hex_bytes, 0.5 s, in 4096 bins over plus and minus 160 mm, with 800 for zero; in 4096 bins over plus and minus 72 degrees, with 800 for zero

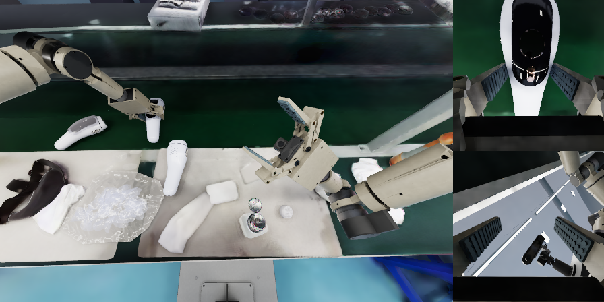R 52 175 130, -72 -68 12, -57 49 -66, 76. L -292 490 400, 4 94 33, 99 -9 11, 63. Base. Head 0 63. Camera 527, 0 89 46, 100 0 0

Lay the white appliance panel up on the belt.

8008008008008008000007B97E78AF80980080C019800800800800800
